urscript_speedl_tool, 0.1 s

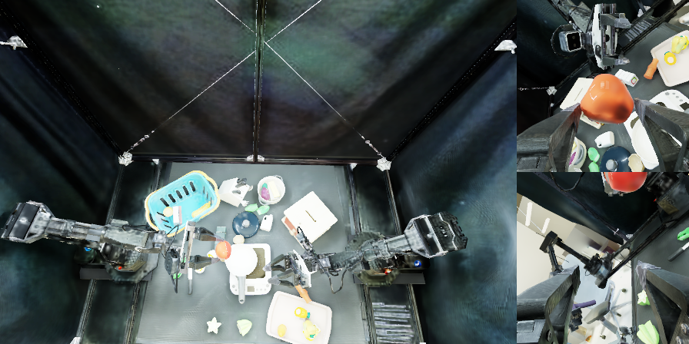R 54 895 85, -98 -9 -16, -17 79 60, 56. L -98 855 152, 97 20 -9, -20 57 -79, 54. Camera 1137, 2 90 43, 100 -3 0

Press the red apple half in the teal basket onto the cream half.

speedl(in_tool([-0.146, 0.046, -0.030, -0.63, -0.78, 0.13]), a=5) # right
rq_move(57) # right
speedl(in_tool([-0.257, -0.061, -0.059, -0.23, -1.04, 0.31]), a=5) # left
rq_move(74) # left
